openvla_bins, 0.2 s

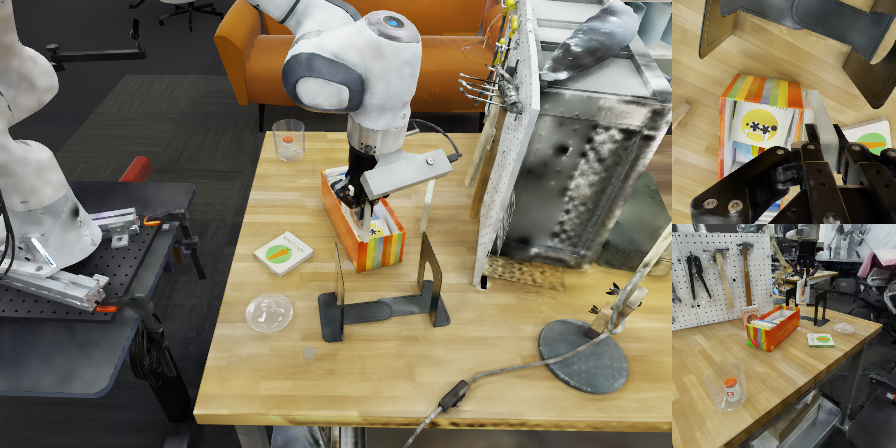R 51 -24 809, -5 64 76, -90 30 -31, 14. Camera 724, 0 -74 -67

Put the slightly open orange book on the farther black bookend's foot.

133 143 115 128 126 128 0
